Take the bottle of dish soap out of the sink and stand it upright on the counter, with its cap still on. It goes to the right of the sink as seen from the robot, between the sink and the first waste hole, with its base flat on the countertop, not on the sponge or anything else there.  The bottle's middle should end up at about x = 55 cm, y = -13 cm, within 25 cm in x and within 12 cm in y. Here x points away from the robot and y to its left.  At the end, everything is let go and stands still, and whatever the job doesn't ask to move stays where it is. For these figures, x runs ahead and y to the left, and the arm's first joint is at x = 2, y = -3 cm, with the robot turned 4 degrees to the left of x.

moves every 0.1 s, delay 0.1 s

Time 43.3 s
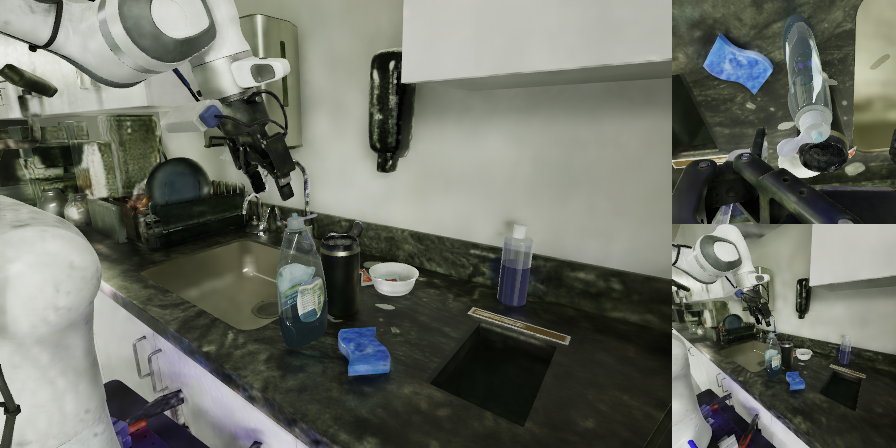C516 R471534399525595520436501577088e383471289

hold
hold
hold
hold
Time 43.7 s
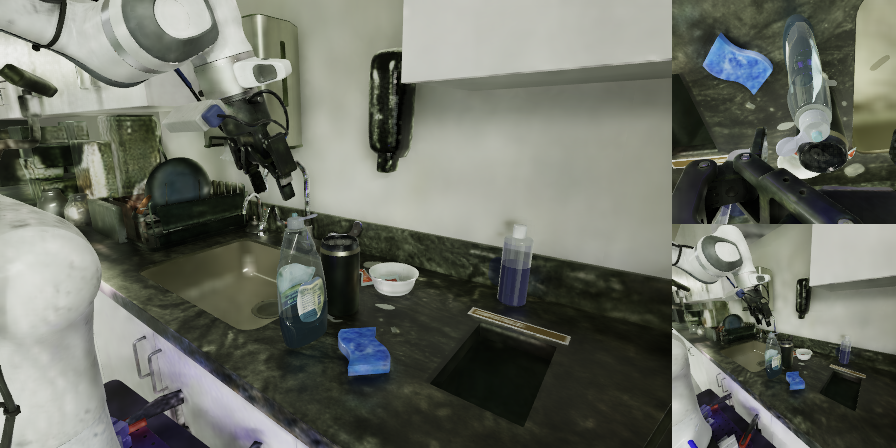C516 R471534399524595519435501576088e384470289

hold
hold
hold
hold
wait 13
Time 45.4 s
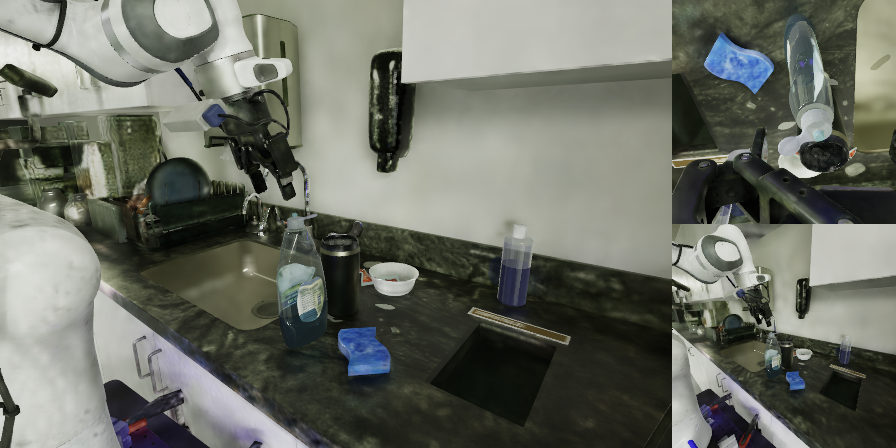C516 R472534399525595519435501576088e384471289

hold
hold
hold
hold
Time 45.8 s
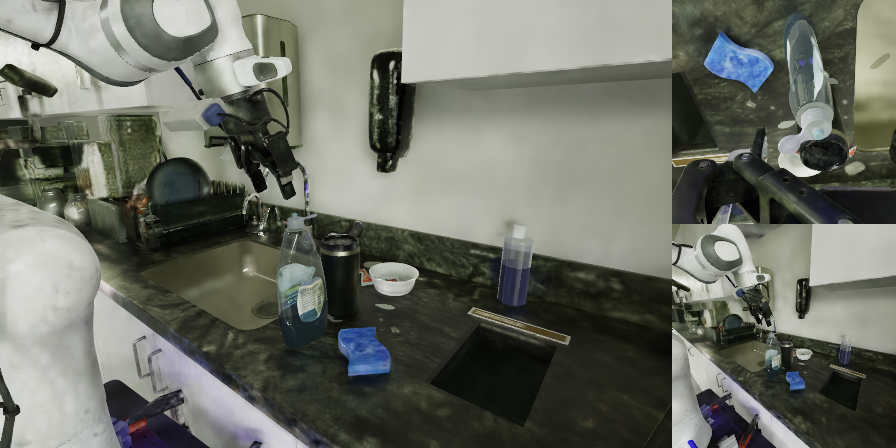C516 R472534399525595520435501576088e383471289

done
